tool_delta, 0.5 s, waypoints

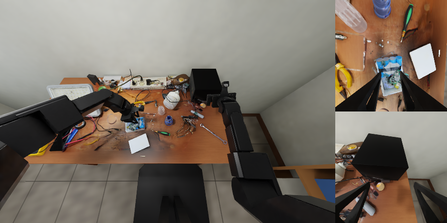R 293 502 395, 8 53 85, 99 -13 -2, 99. L -190 589 282, 36 93 -9, -2 -9 -100, 42. Base. Camera 668, 0 87 50, 100 0 0

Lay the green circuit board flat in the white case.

L456521480486506546507 B500500500
